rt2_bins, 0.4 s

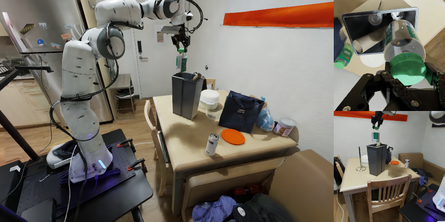R 702 164 532, 31 9 -95, -24 97 1, 60. Camera 68 -614 693, 45 70 -56, 84 -55 0

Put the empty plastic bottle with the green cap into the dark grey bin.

0 130 129 128 128 128 128 194
